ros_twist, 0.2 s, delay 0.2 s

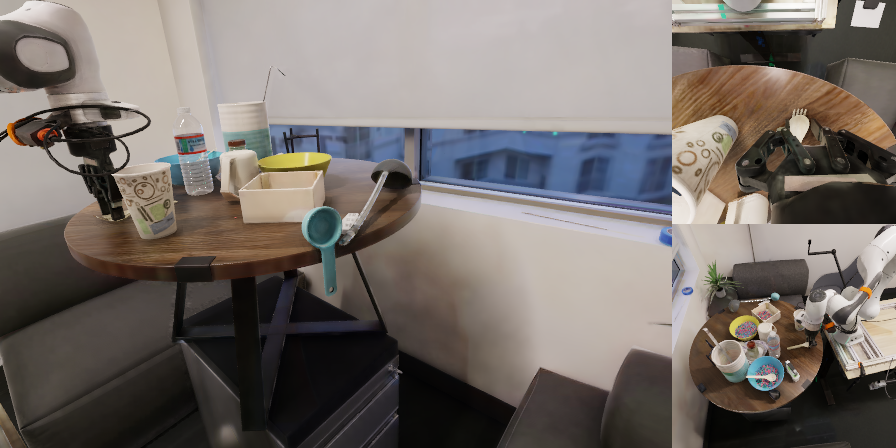R 344 146 18, 0 0 -100, 0 100 0, 42. Camera 95 -598 223, 73 57 -37, 60 -80 -6

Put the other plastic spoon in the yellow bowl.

twist: {linear: {x: -0.005, y: -0.001, z: 0.009}, angular: {x: 0.00, y: 0.00, z: 0.00}}
gripper: {position: 0.000}
